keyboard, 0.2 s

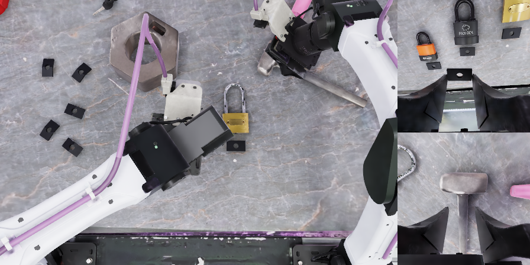R 196 802 283, -40 91 12, 44 8 89, 48. L -42 730 68, 0 95 30, 99 3 -10, 41. Camera 851, 0 99 15, 100 0 0

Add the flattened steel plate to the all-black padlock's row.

L> d7 f18 s20 x10
